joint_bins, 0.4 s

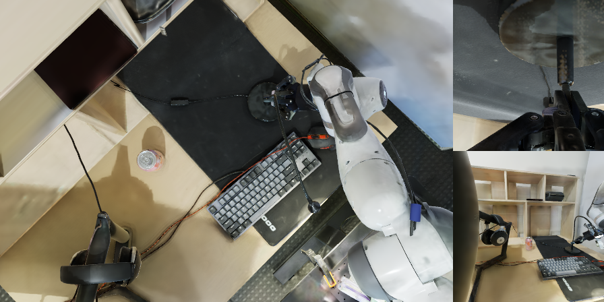R joints 11 37 -33 -115 99 125 -137, 660 -104 87, 58 48 -66, -67 74 -5, 8. Camera 576 150 1396, 4 -4 -100, -69 -72 0

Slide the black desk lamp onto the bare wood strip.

114 131 124 135 122 122 134 1
